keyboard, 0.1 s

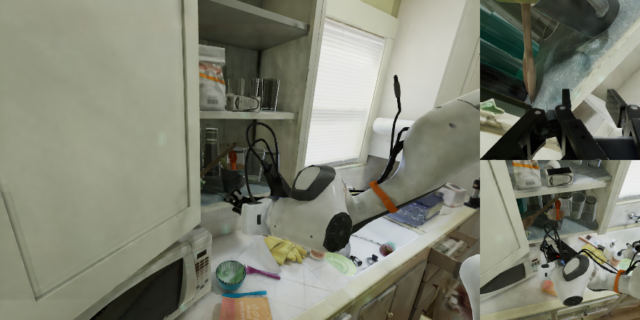R -11 301 555, -56 29 78, 60 78 14, 38. Camera 688, 1 27 96, 100 -5 0

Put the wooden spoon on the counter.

> a11 r12 w13 i1 j1
